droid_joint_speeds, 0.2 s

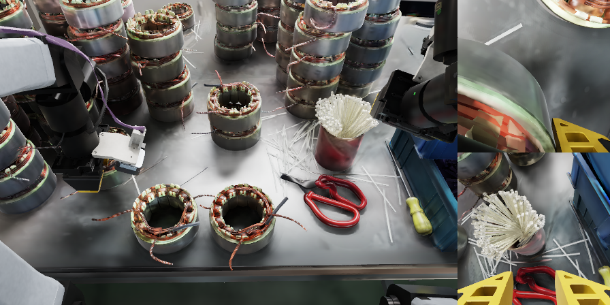R joints -4 56 54 -44 2 21, 282 -257 210, 67 -9 -73, -35 -91 -21, 27. L joints 2 90 63 -64 -2 92, 263 245 87, -1 3 -100, -100 0 1, 28. Camera -93 -2 539, 67 1 -74, -1 -100 -2

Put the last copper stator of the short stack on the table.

[0.21, -0.13, -0.50, 0.58, 0.32, 0.45, 0.72, 0.23, -0.57, -0.55, 0.00, 0.02, 0.21, 1.00]
